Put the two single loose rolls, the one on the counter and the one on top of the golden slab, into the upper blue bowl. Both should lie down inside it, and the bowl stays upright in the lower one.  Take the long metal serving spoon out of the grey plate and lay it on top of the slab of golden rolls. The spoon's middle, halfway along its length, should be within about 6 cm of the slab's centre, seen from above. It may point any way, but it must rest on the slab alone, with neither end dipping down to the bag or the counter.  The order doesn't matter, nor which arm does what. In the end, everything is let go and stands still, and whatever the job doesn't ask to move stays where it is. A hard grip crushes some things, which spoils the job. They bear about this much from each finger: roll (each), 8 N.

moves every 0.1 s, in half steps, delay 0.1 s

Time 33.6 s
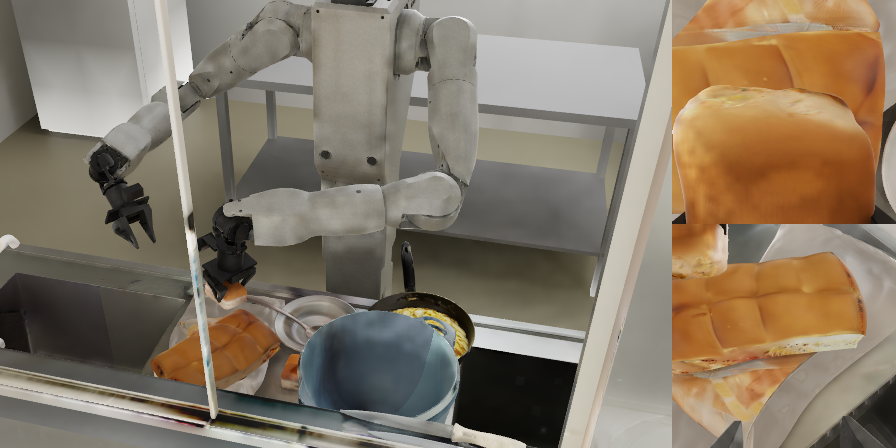C535 R387769618552558437422500437040e389749757 L436787594488599511572501569057e550734607 E500556

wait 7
L500504500
L518494484
L537482471
L570464440500498500500
L593448411
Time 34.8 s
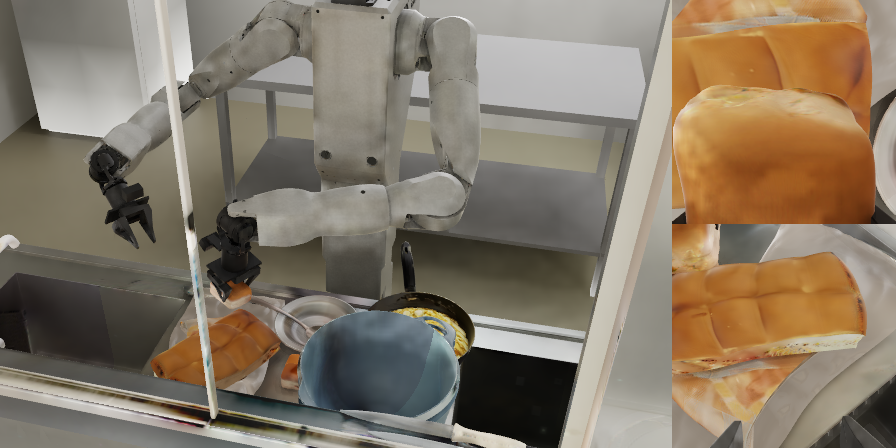C535 R387769618552558437422500437040e389749757 L441786593489598513573499568057e554733605 E500556

L607446394496494501500e598448464
L613454393496492501500e599446469
L615466394492492502500
L616478396491494505500
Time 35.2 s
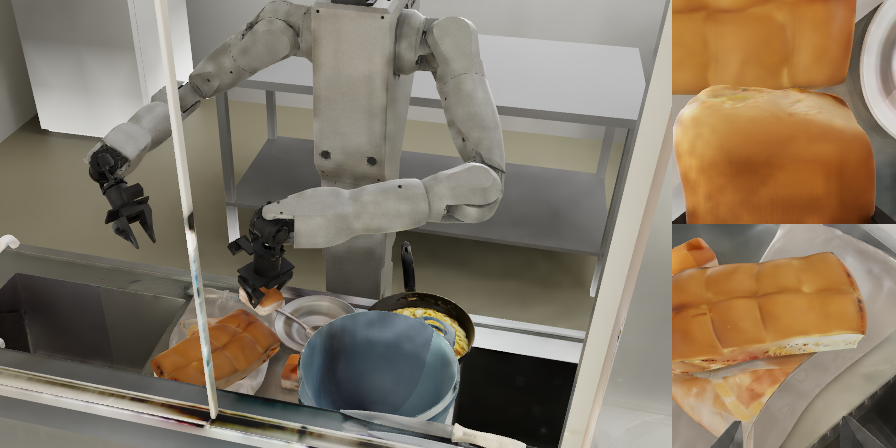C535 R387769618552558437422500437040e389749757 L458777578488598513571499570057e569725600 E500556

L615490400493494506500
L617498400493492506500
L617500400493492506500
L619506401493492504500e578480511
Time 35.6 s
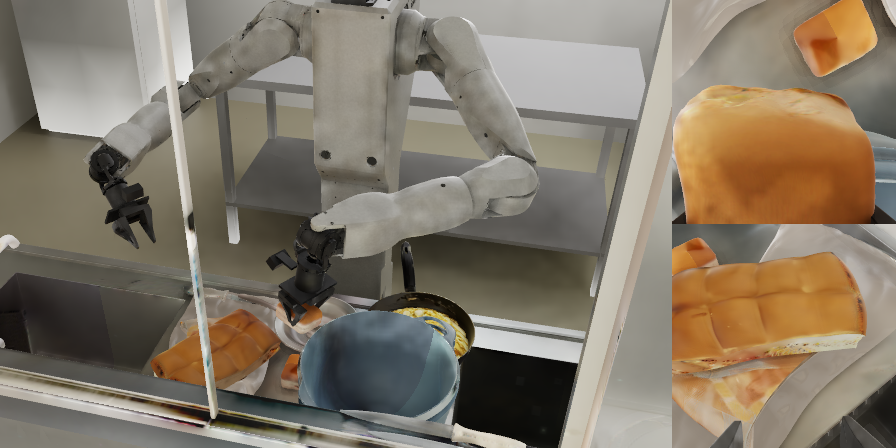C535 R387769618552558437422500437040e389749757 L482773556483598507568506573057e588721601 E500556

L617516402493490504500e570484513
L617522402491490505500
L595558419493494504500
L575596437497496503500
